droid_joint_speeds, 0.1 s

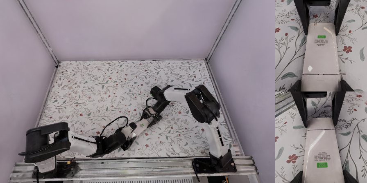R joints 34 132 85 -49 -56 -98, 238 -62 19, -52 65 -56, 78 63 1, 54. L joints -73 107 35 32 -19 -15, 171 20 22, 52 -61 -60, -76 -65 -1, 54. Camera -116 -2 889, 55 -2 -83, -3 -100 1

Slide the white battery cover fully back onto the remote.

[0.00, 0.00, 0.00, 0.00, 0.00, 0.00, 0.85, 0.00, 0.00, 0.00, 0.00, 0.00, 0.00, 0.85]
